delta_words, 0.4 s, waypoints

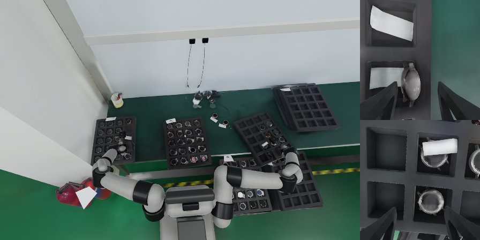R 613 1251 431, -16 96 24, 89 3 45, 56. L -375 1273 498, 16 87 46, 97 -23 10, 47. Camera 1316, -1 87 49, 100 1 0

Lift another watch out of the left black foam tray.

R left 53 up 28 away 11 tipaway 5 ccw 6 tipleft 1 open 1 L left 12 down 5 near 2 tipaway 0 close 26
